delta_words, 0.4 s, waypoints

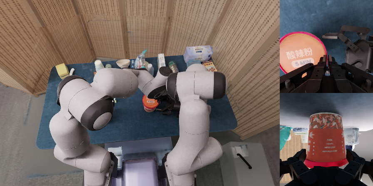R 117 1028 494, -95 19 26, -26 -1 -96, 85. L 121 981 491, 0 100 0, 96 0 -26, 4. Camera 1117, -1 87 49, 100 1 0

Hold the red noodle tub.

R right 0 tipright 1 L up 1 away 1 tipaway 0 open 16
